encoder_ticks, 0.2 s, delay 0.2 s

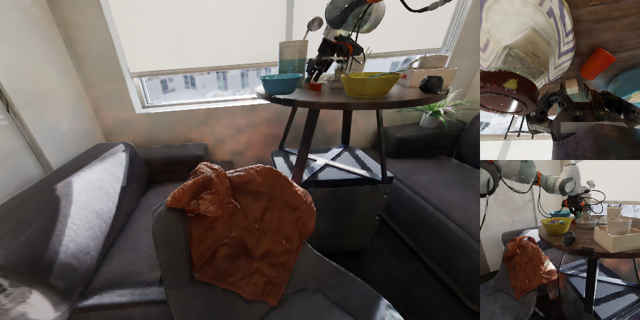R joints -26 46 16 -61 -2 131 -19, 839 -217 35, 44 5 -90, -7 100 2, 46. Camera 177 522 148, 78 -41 -47, -49 -87 -6
1749,2571,2230,1353,2022,3542,1829,46

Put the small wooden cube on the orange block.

1761,2606,2228,1394,2014,3541,1825,46
